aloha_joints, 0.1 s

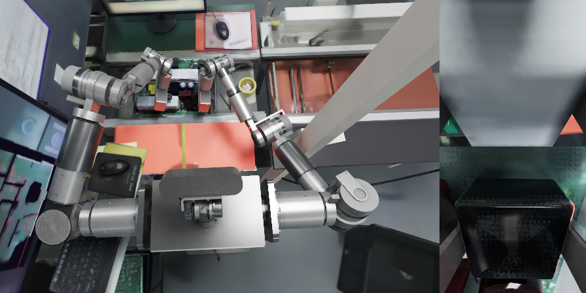R joints 161 -114 -99 -32 11 99 118, 531 42 144, 2 19 -98, -100 0 -2, 49. L joints 164 -109 -86 -54 13 -57 -114, 533 244 177, 1 35 -94, -100 1 -1, 55. Camera -28 -38 1248, 29 0 -96, -4 -100 -1
[2.868, -1.896, -1.507, -0.942, 0.235, -0.994, -1.990, 0.69, 2.804, -1.994, -1.730, -0.563, 0.185, 1.728, 2.060, 0.62]

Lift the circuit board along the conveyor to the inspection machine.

[2.867, -1.902, -1.484, -0.953, 0.249, -0.992, -2.006, 0.19, 2.797, -1.995, -1.732, -0.567, 0.224, 1.694, 2.066, 0.10]
